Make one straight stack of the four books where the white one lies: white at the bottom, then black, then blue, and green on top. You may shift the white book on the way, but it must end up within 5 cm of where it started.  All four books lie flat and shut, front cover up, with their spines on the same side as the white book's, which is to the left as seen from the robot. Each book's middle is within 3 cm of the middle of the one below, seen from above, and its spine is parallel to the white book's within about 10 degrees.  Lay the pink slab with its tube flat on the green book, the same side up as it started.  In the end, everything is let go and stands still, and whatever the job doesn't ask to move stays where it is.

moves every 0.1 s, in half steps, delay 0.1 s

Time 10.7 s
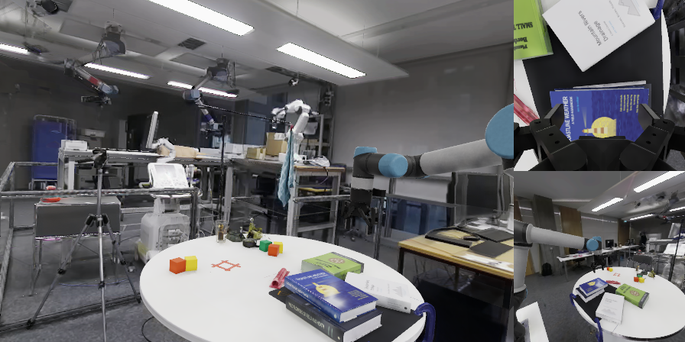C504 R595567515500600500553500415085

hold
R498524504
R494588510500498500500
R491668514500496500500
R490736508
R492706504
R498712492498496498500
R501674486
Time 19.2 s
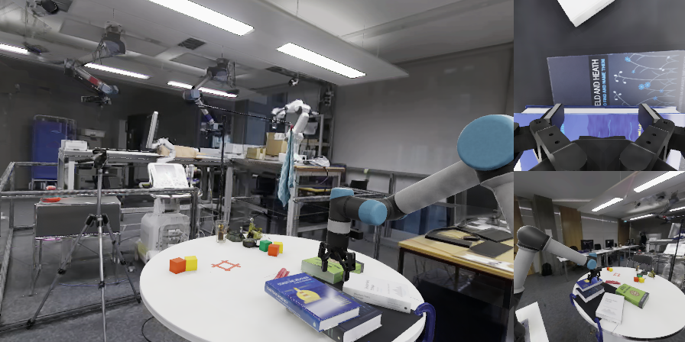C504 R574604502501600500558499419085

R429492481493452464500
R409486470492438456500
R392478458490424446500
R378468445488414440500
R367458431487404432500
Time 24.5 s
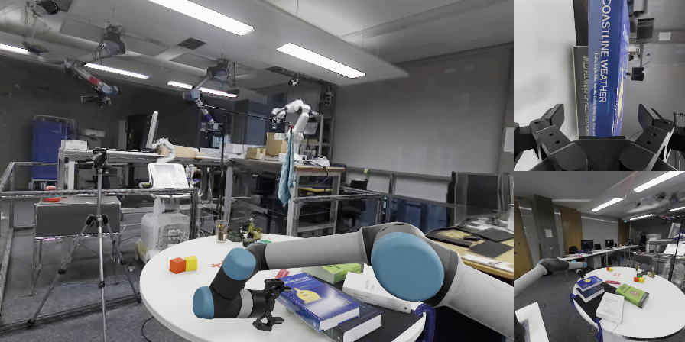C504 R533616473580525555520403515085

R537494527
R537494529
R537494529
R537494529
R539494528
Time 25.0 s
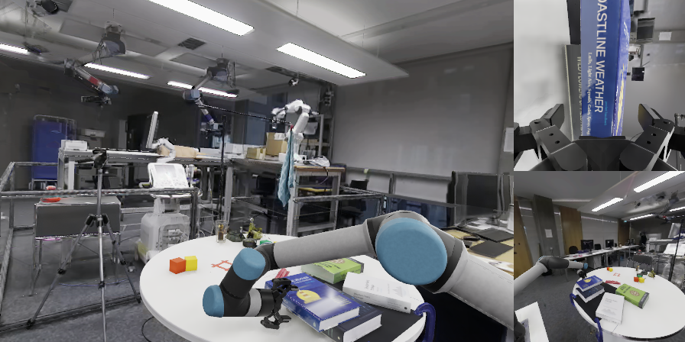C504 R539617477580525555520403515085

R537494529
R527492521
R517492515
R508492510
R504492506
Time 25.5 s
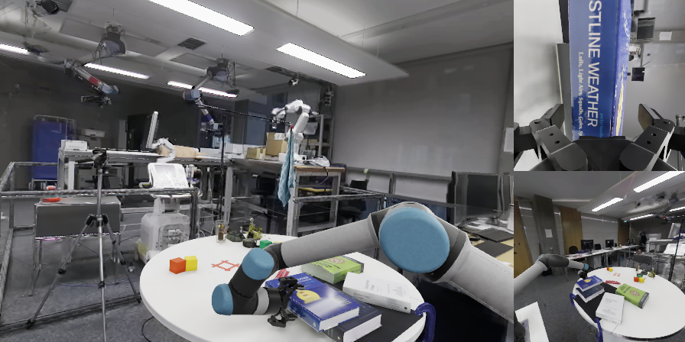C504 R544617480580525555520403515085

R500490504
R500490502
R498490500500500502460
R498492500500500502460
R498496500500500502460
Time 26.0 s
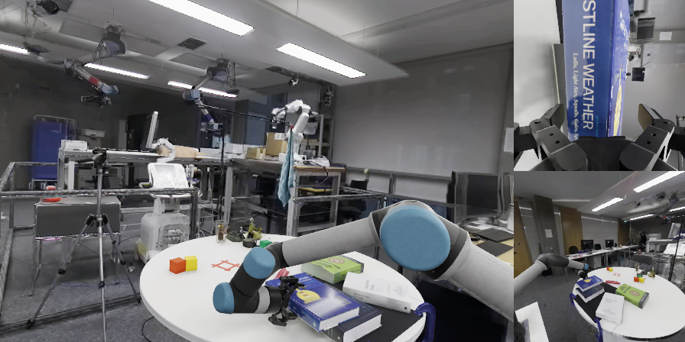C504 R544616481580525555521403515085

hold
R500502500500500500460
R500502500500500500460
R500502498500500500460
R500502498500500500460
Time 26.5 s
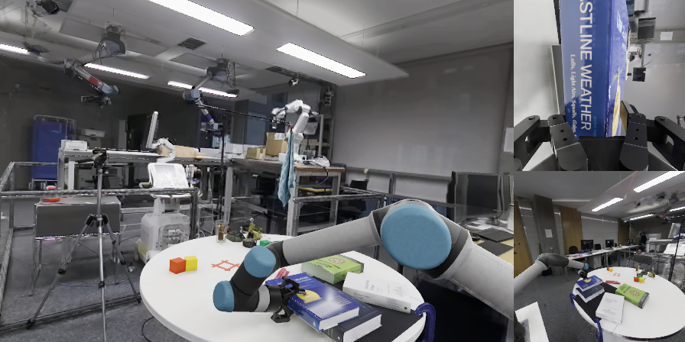C504 R544616481580526555521403515042

R500502498500500500461
R500500500500500500461
R500500500500500500461
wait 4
R502488500
R502476500
R504466502
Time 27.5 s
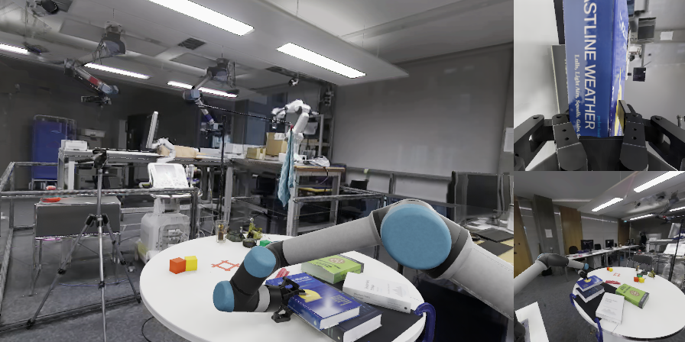C504 R544616481580526555521403515039

R504456504
R504450504
R504446506
R504444506
R506442508
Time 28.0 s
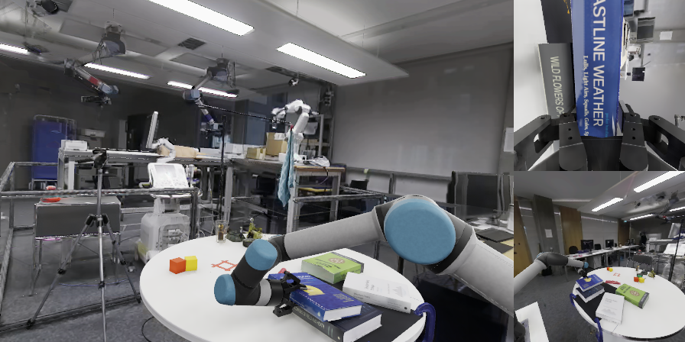C504 R545610480580526555521403515036

R504454506
R502466506
R502476506
R500484506
R500488506
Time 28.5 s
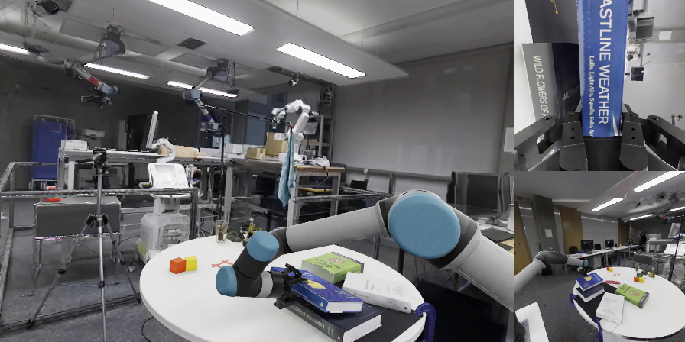C504 R545605481580526554521403515034

R500490504
R500492504
R500494504
R500496502
hold
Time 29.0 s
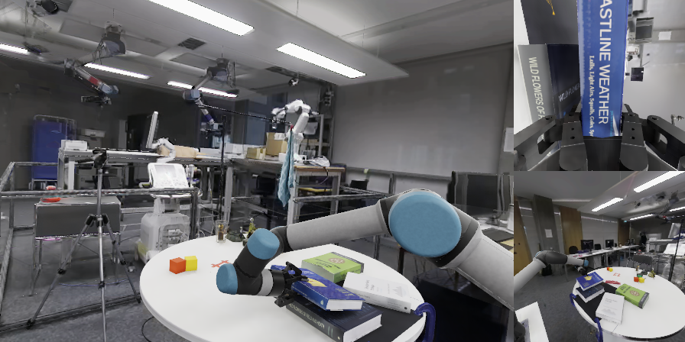C504 R545604481580526555521403515034

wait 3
R504500504498502500490
R515492519494508500490
R532480545488516502490
R551464574478526507490
R574448603470536511490
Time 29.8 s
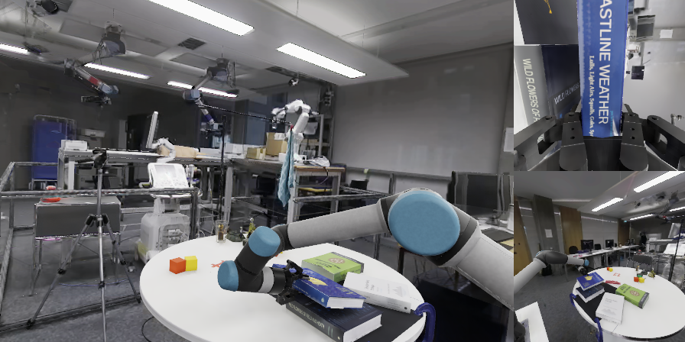C504 R547603484581527552522404516034

R597432630461544518490
R618418651453550526490
R639406669447552534490
R655394680444552544490
R624416641457540538490
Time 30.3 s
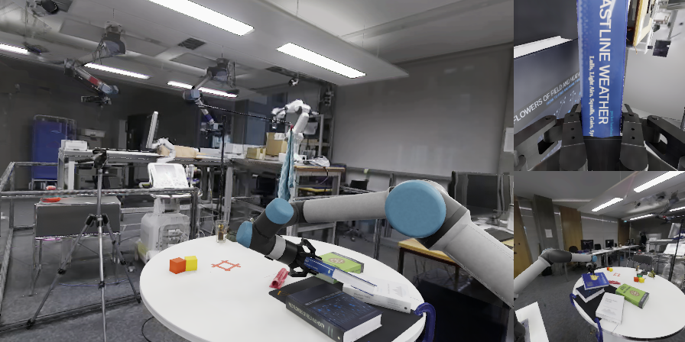C504 R564592506586545522538413531034

R634408645458538544490
R644400646460534552490
R664386660460532562490
R633406627470524551490
R645396630474520557490
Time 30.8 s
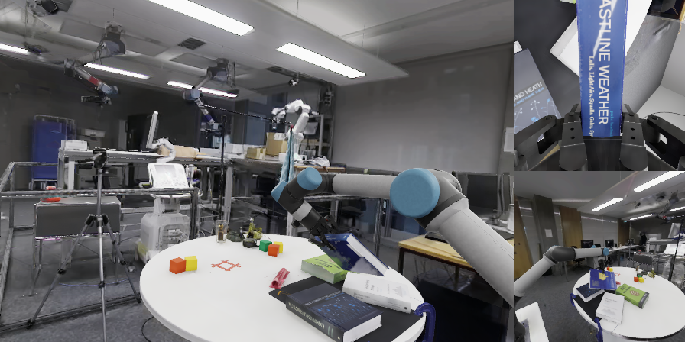C504 R586577528574567493564434539034

R653388630480516561490
R667376635485514567490
R634400607490510554490
R638394603494506554490
R636394595500504552490
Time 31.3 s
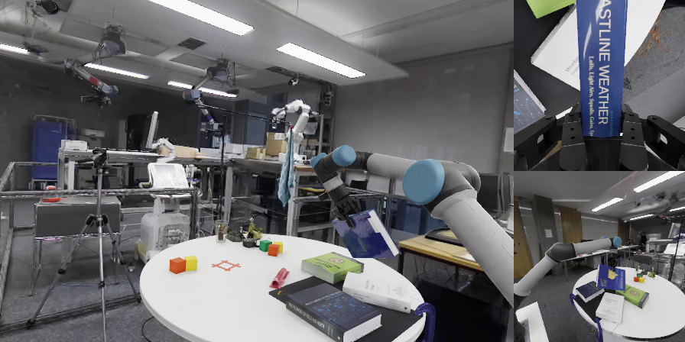C504 R608562546550584480583460538034

R638390591504500552490
R633394583508500548490
R615406570510498540490
R586428551509498530490
R555450534507498520490
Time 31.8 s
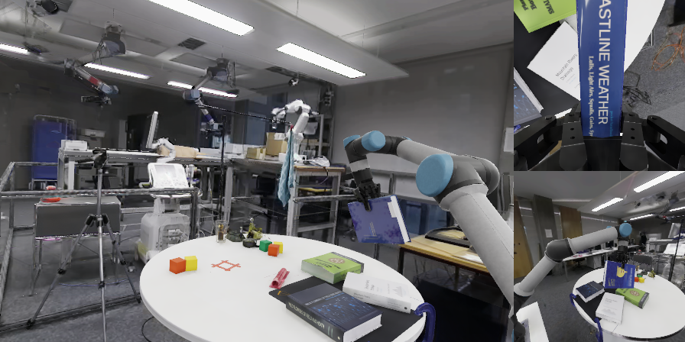C504 R626549557530593481590479538034

R531468521504498512490
R514482511502500506490
R504488508
R500494506
R498498504
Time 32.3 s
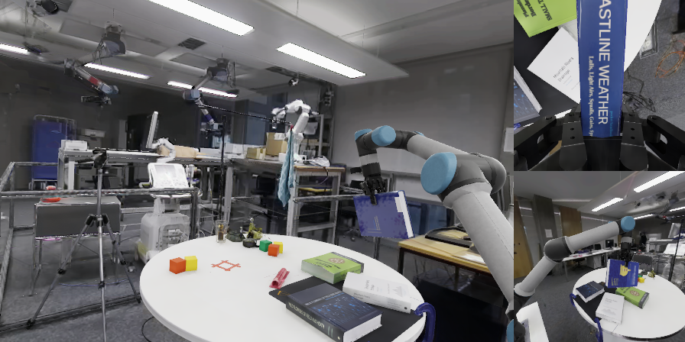C504 R632544560524595483591483538034

R498502504
R498506504
R498506502
R500506502
R500504500
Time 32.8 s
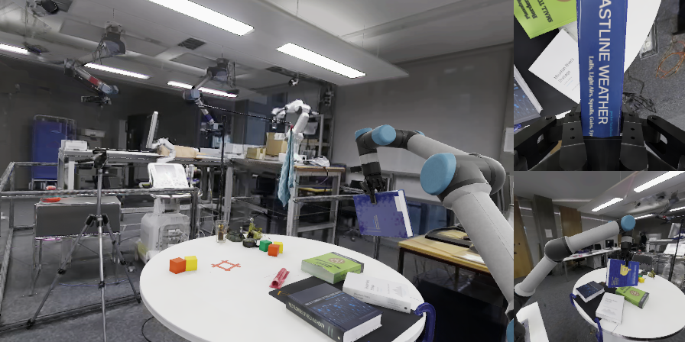C504 R631543560524596483591484538034

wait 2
R504512510502500502490
R517540535504498508490
R537582573507498514490
R560628610511496522490
R586670641513494528490
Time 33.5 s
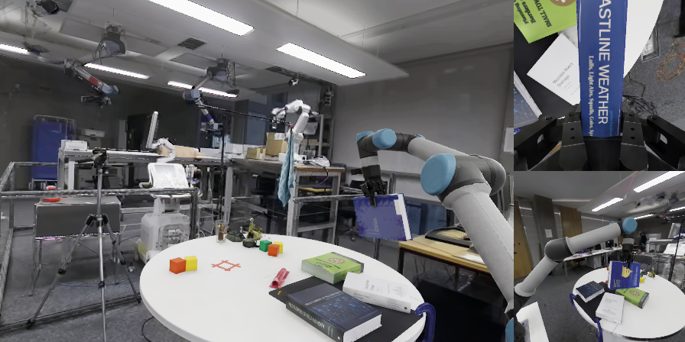C504 R634550566521597485592486538034

R608700656517492531490
R591662623515492525490
R601666618517492523490
R602658606517492521490
R600650596517492519490
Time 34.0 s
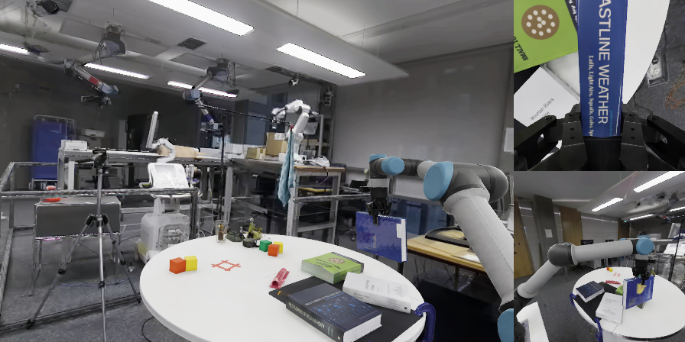C504 R648576586507600493591496540034

R585624577515492517490
R560586552510494512490
R535552529506496508490
R519528515
R508514506
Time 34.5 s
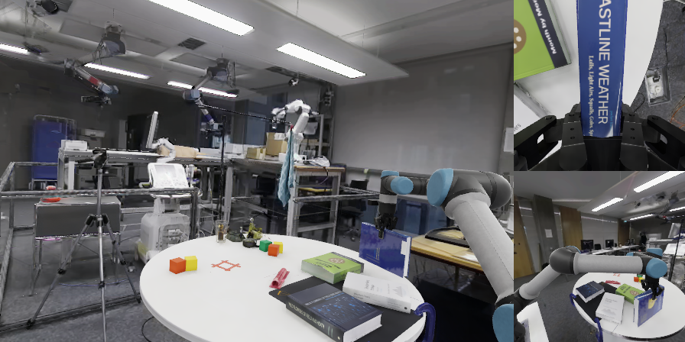C504 R658590595501600499590500543034

R504506502
hold
hold
hold
R498510500
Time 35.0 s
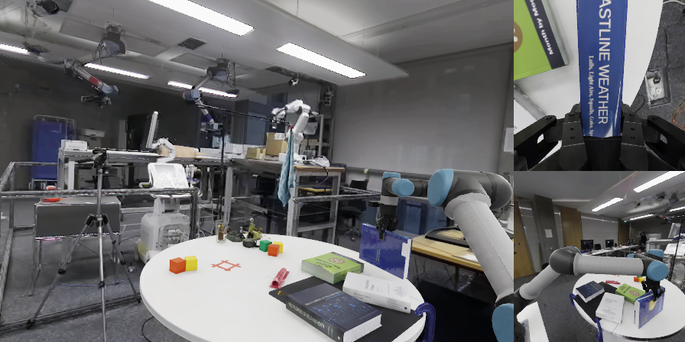C504 R659591595500600500590500543034

R498522500
R498532500
R498540500
R498540500
R498538500
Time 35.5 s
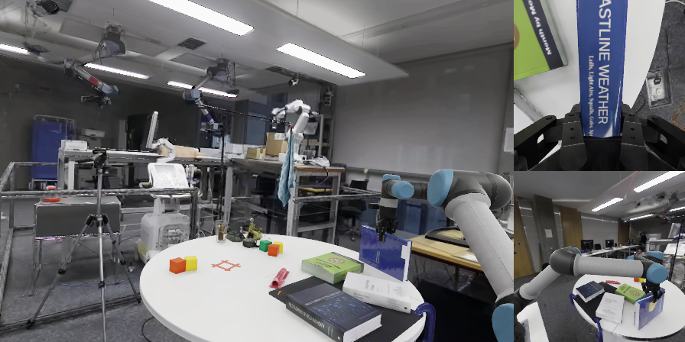C504 R659595595500600500590500543034

R498528500
R498518500
R498510500
R498506500
R498504500500500500540
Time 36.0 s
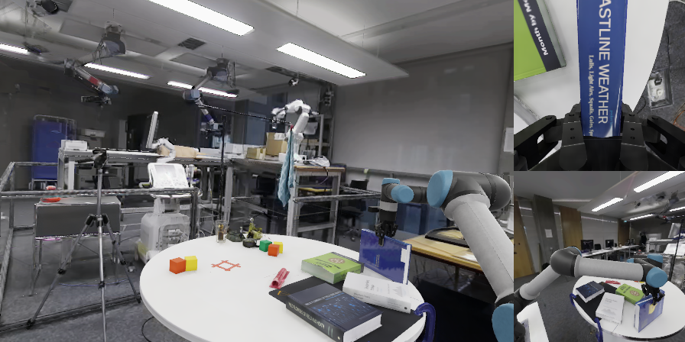C504 R659598596500600500590500543034

R500504498500500500540
R500502498500500500540
R500502498500500500540
R500500498500500500533
R500498498500500500518
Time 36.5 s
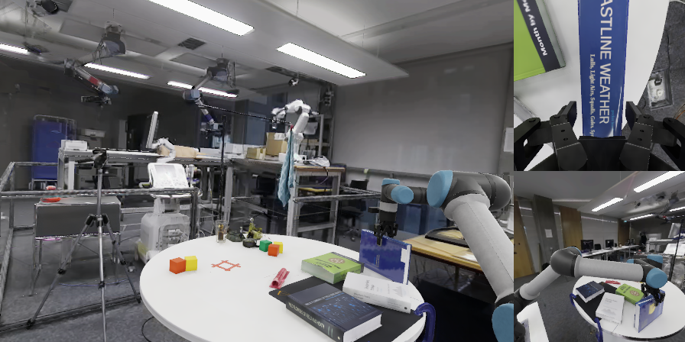C504 R659599596500600500590500543072

hold
hold
R500496500
R500496500
R500496500
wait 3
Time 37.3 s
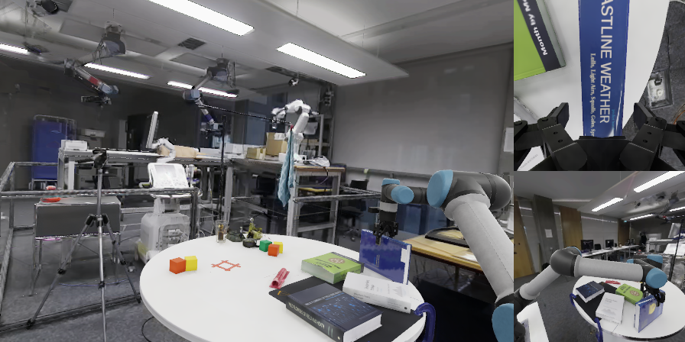C504 R659599595500600500590500543075

R500488500
R500476500
R500466500
R500456502
R500452502
R500456502
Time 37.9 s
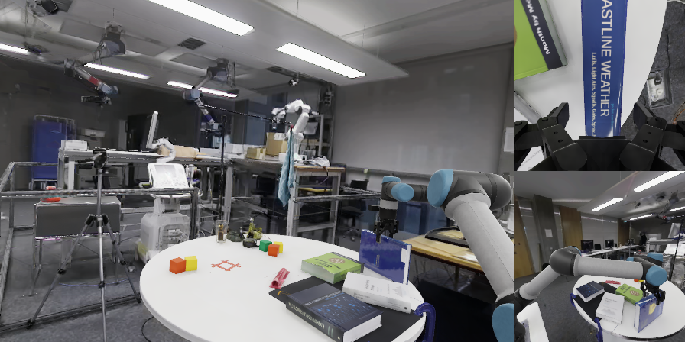C504 R659595595500600500590500543075

R500454502
R500454502
R500450502
R500448502
R500448502
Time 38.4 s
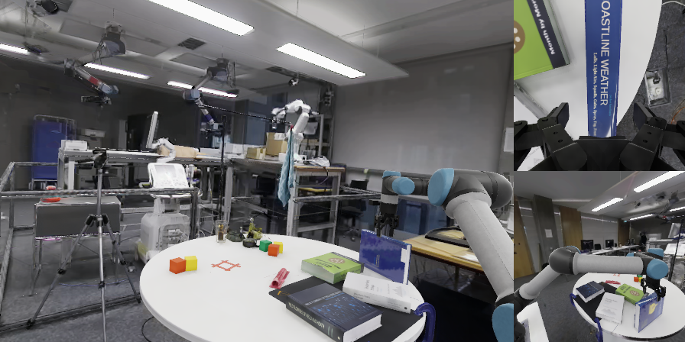C504 R659588595500600500590500543075

R500454502
R500466502
R500476502
R500486502
R500492502
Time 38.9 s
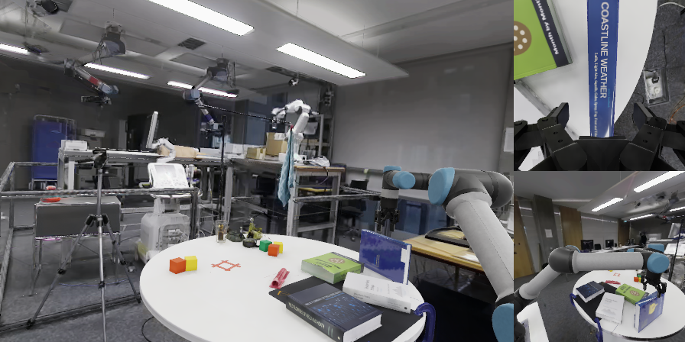C504 R659583595500600500590500543075

R500494502
R500496502
R500496502
hold
hold
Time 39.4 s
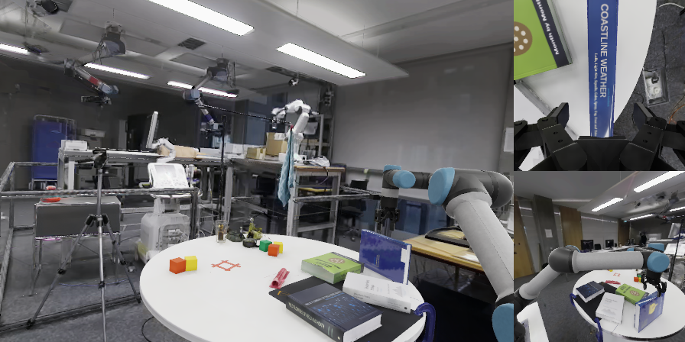C504 R659582595500600500590500543075

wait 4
R496502498498502500500
R488502494498506500500
R473504487500512500500
R457506478500518500500
R439506466500526500500
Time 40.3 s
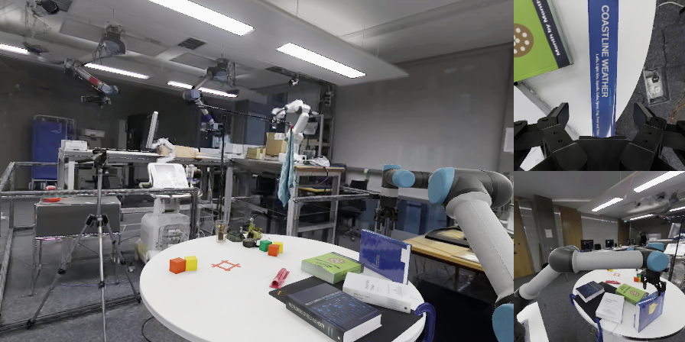C504 R658582595500600500591500541075

R422506453500532500500
R408506440500540500500
R393508428500546500500
R385510414500552500500
R376512401500558500500
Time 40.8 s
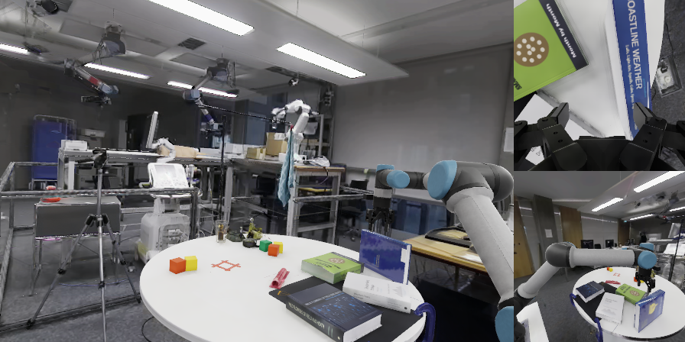C504 R644583587500600500598500522075

R371514387500562500500
R369516375500564500500
R368518363500568500500
R372520353498570500500
R376522343498570500500
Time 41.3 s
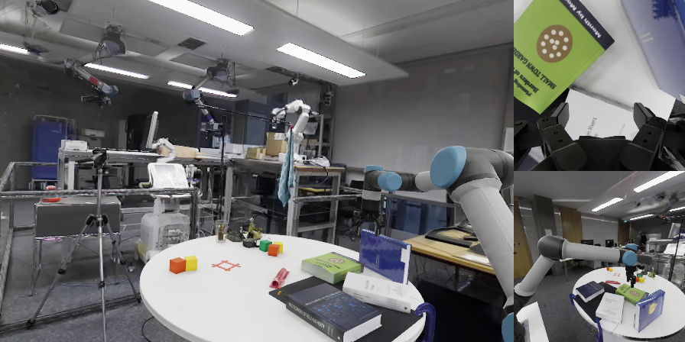C504 R625585569500600500599500489075

R383526336498570500500
R391528330500570500500
R399530328500568500500
R409530327500566500500
R419530331500564500500
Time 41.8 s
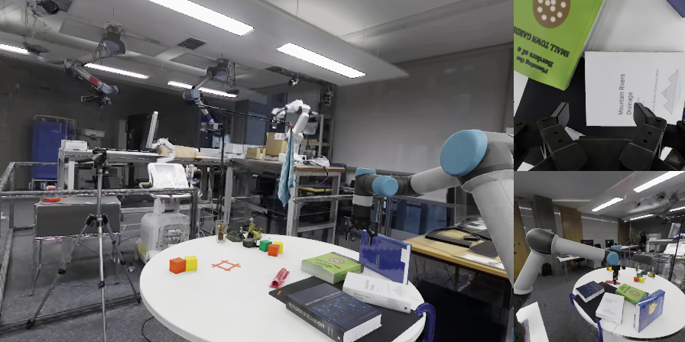C504 R609588548500600500590500457075

R431530337500560500500
R442530346500556500500
R452528360500550500500
R461526373500544500500
R470522391500538500500
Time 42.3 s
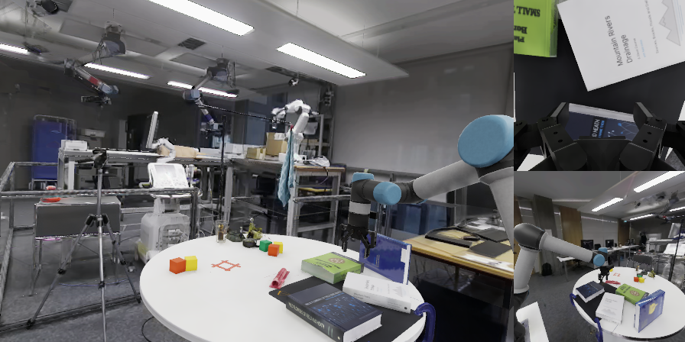C504 R598592522500600500572500430075

R479518413500530500500
R485514437500522498500
R492510458498514498500
R495508474498508498500
R497506486
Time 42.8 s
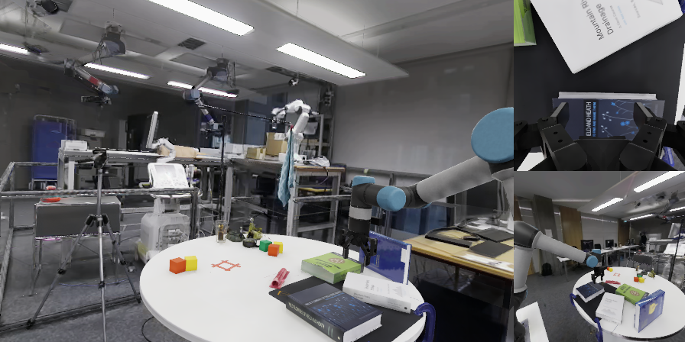C504 R596594512500600500562500421075

R500506492
R500504494
R500504496
R502504496
R502504498
R500502498
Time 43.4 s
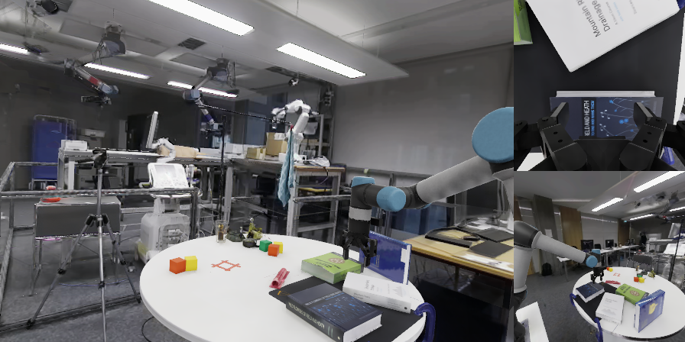C504 R595594511500600499561499421075

hold
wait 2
R500512500502500502510
R500524502502500502510
R500536502500500500510
R500544502500500500510
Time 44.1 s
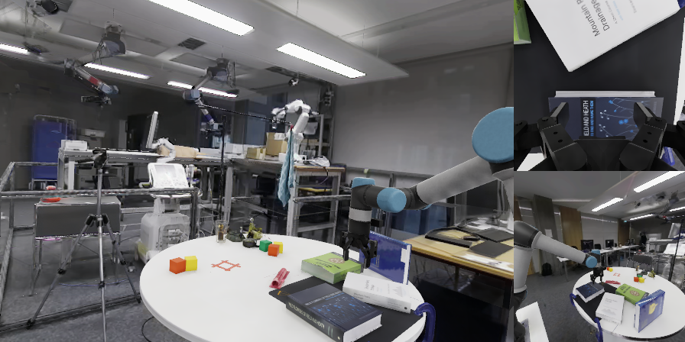C504 R595596511500600500561500421083

R500550502
R500552500
R500554500
R500554500
R500554500
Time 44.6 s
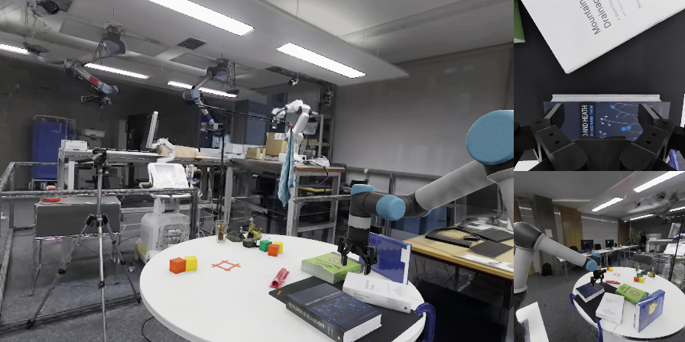C504 R595602511500600500561500421085

R500554500
R500554500
R500556500
R500556500
R500556500
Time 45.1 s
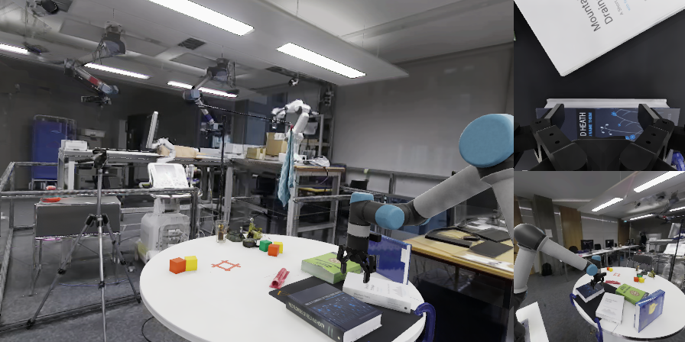C504 R595610511500600500561500421085

R500556500
R500554500
R500554500
R500554500
R500554500
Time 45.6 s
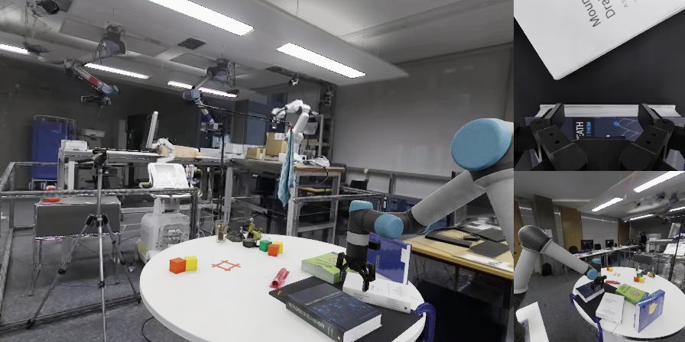C504 R595617511500600500561500421085

R498554498
R498554498
R498554498
R494546494
R490538492
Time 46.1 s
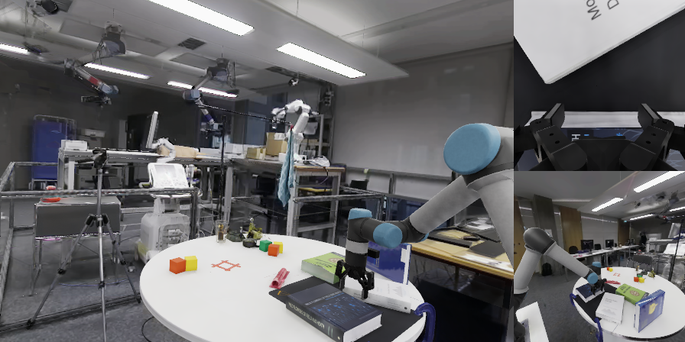C504 R595625511500600500561500421085

R481528487
R471522483
R465516479
R461514478
R457512478
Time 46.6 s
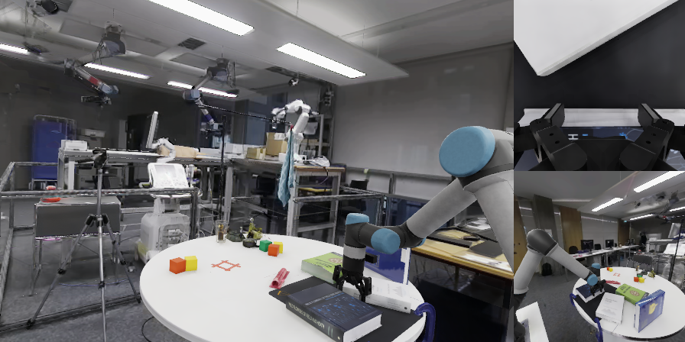C504 R592628509501600500561500421085

R455512476
R500500500
hold
R514498507
R514498507
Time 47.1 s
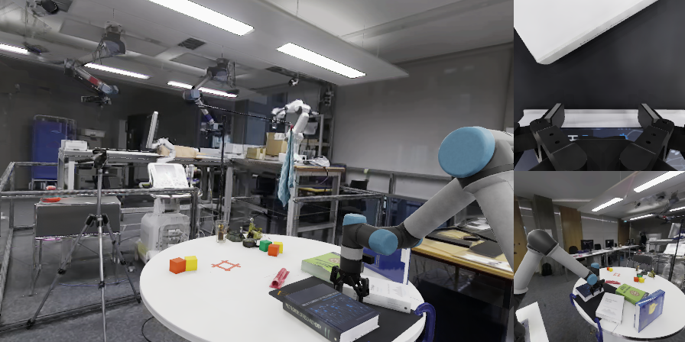C504 R590628508501600500561500421085

R512498508
R508498506
R506498504
R502498504
hold
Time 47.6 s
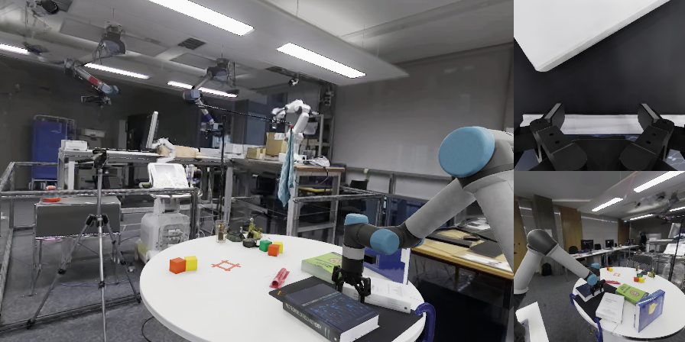C504 R592628508501600500561499421085

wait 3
R494500502
R492500504
R488500506
R486500507
R484502507
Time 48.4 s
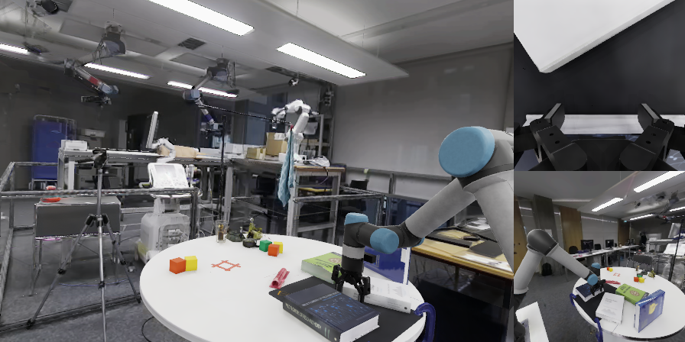C504 R591627509500600500561500421085

R482504507
R476506499
R468506493
R468508489
R463508483500496500500
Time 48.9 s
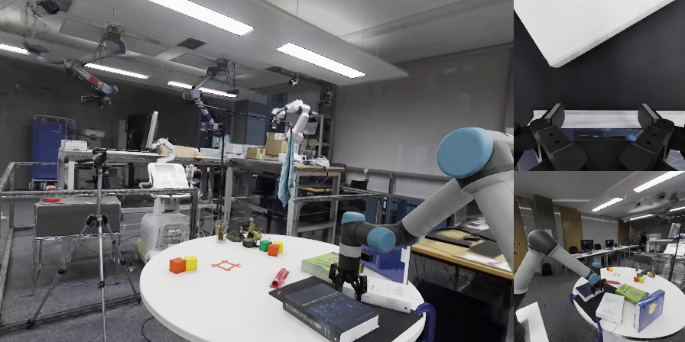C504 R588627510500600500561500421085

R461508482
R457508478500492500500
R453508478498492500500
R449508476498492500500
R449508476498492500500
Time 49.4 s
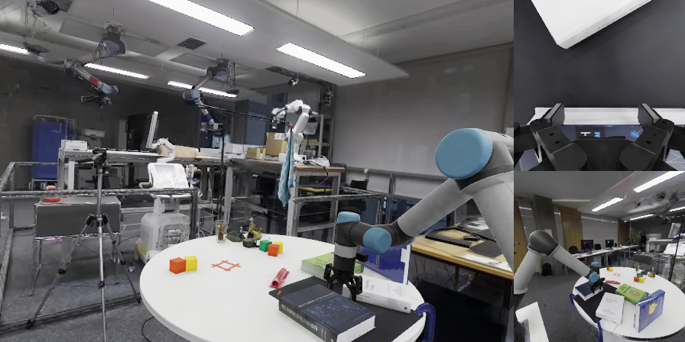C504 R583627508500600501563500422085

R457508478498494500500
R457508478498492500500
R457508478498490500500
R453508478498488500500
R451508478498486500500
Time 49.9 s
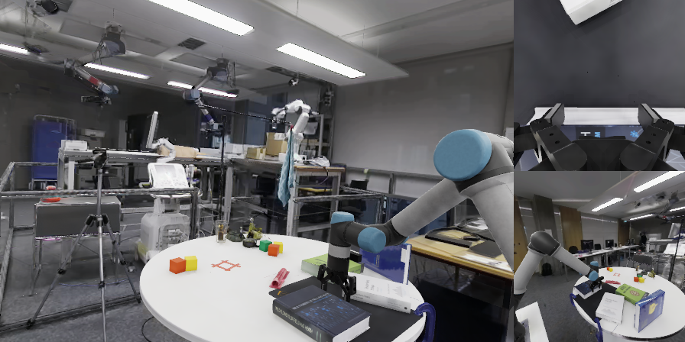C504 R577626506500600500566500425085

R449508476500486500500
R449510476500484500500
R453510478498486500500
R453510478498486500500
R453510476498484498500
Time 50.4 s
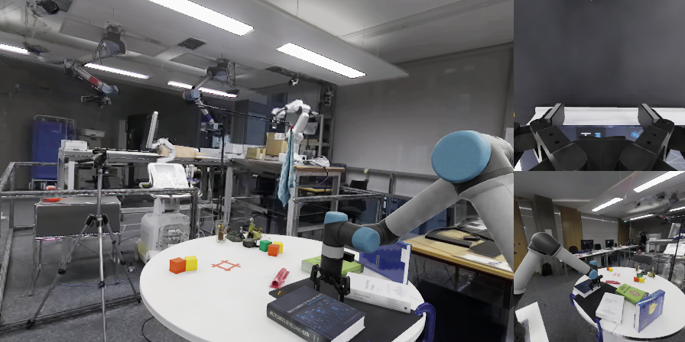C504 R570626503500600501571501430085

R451510476498482498500
R449510476498482498500
R449510476498480500500
R449510476498480500500
R455508478498482500500
